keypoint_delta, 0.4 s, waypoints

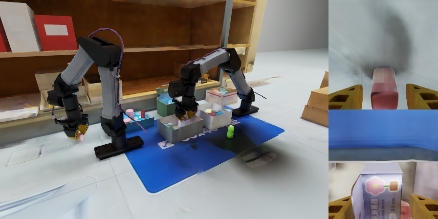R 108 387 793, -6 99 13, 85 -2 53, 46. L -397 418 677, 1 100 0, 27 0 96, 38. Camera 449, 0 39 92, 100 0 0

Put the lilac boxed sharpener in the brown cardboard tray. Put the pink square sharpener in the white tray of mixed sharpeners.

R499504501503500500496501495 L499501500498499497500499505
